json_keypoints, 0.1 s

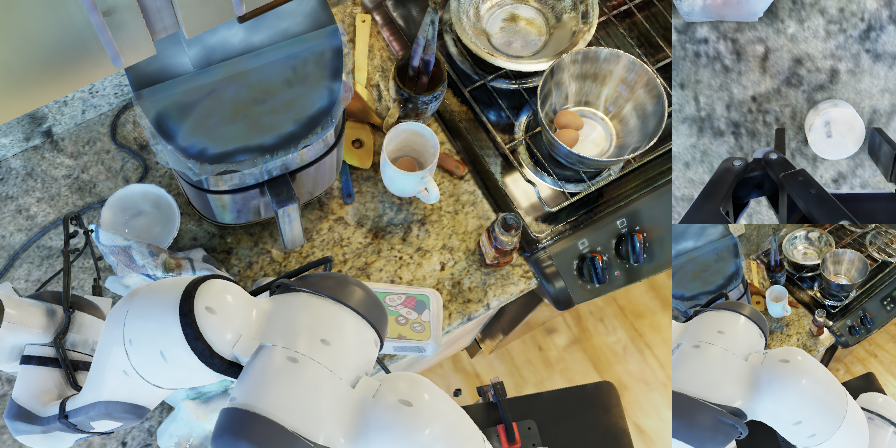R 360 544 -6, 0 1 -100, -96 29 0, 62. Camera 78 173 1284, 32 -6 -95, -18 -98 0
{"arm": {"points": [360.3, 543.1, 113.8, 399.6, 532.4, -6.3, 321.1, 556.1, -6.1]}}

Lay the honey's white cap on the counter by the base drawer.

{"arm": {"points": [358.6, 540.0, 159.8, 397.2, 528.4, 39.4, 317.9, 551.9, 40.2]}}
